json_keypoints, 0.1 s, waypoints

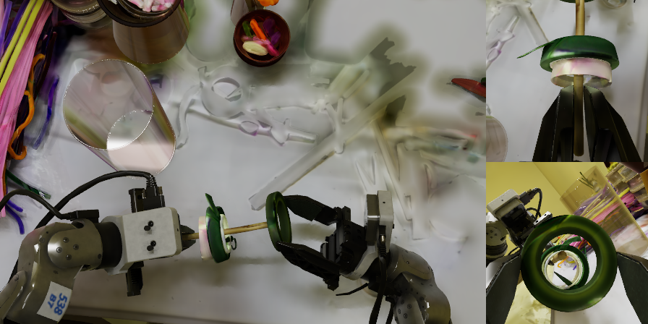R 212 -54 132, 35 90 26, 75 -11 -65, 71. L 193 66 124, 12 -74 -66, -99 -17 2, 7. Camera 166 15 864, 16 -2 -99, 2 -100 2
{"right": {"points": [169.3, -161.3, 101.1, 177.6, -48.6, 161.9, 246.1, -58.5, 102.7]}, "left": {"points": [178.8, 155.1, 203.8, 179.5, 64.1, 124.5, 206.2, 68.7, 124.0]}}

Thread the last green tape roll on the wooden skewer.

{"right": {"points": [163.5, -137.7, 93.0, 186.2, -27.0, 140.5, 224.4, -32.4, 108.1]}, "left": {"points": [179.0, 154.7, 204.0, 183.1, 64.3, 124.5, 202.8, 67.8, 124.2]}}
